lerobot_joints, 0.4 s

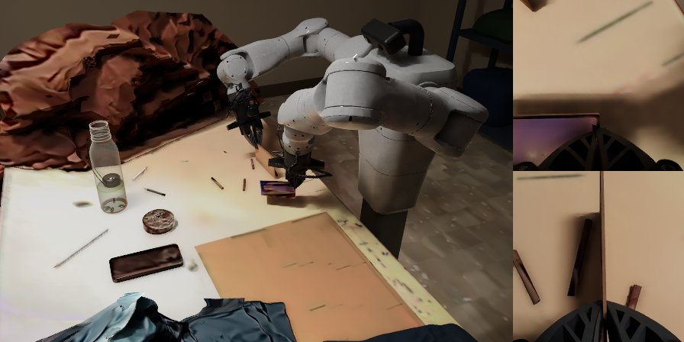R joints -34 0 23 -105 26 2 85, 273 -320 67, -21 44 -87, 97 19 -13, 2. L joints -26 -76 31 -120 -83 36 -16, 226 -80 60, -11 -30 -95, -93 36 -1, 2. Camera 631 957 789, -23 -82 -52, -96 27 0
{"right_j1.pos": -33.9, "right_j2.pos": -0.3, "right_j3.pos": 22.5, "right_j4.pos": -104.8, "right_j5.pos": 25.6, "right_j6.pos": 2.1, "right_j7.pos": 85.3, "right_grip.pos": 2, "left_j1.pos": -26.2, "left_j2.pos": -75.8, "left_j3.pos": 31.3, "left_j4.pos": -119.8, "left_j5.pos": -82.7, "left_j6.pos": 36.2, "left_j7.pos": -16.4, "left_grip.pos": 2}

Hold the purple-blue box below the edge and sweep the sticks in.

{"right_j1.pos": -33.9, "right_j2.pos": -0.3, "right_j3.pos": 22.5, "right_j4.pos": -104.8, "right_j5.pos": 25.6, "right_j6.pos": 2.1, "right_j7.pos": 85.3, "right_grip.pos": 0, "left_j1.pos": -28.3, "left_j2.pos": -81.8, "left_j3.pos": 30.6, "left_j4.pos": -120.6, "left_j5.pos": -63.5, "left_j6.pos": 25.3, "left_j7.pos": -31.5, "left_grip.pos": 0}
